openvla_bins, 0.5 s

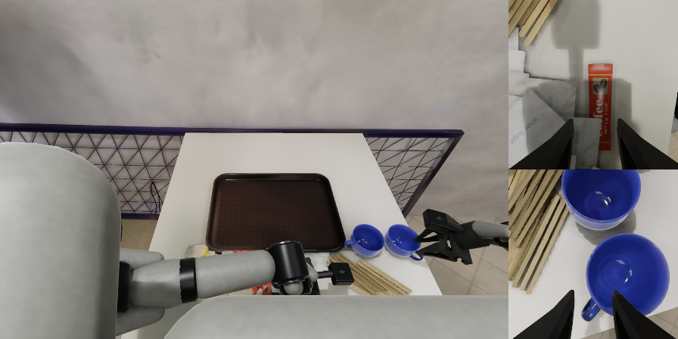R 432 199 652, -51 44 74, 27 -73 63, 32. L 129 306 610, 31 67 68, 7 70 -72, 37. Base. Camera 696, 0 -70 -72

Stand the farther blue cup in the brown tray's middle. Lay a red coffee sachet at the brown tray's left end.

128 131 127 126 127 126 89 128 128 128 128 128 128 107 128 128 128
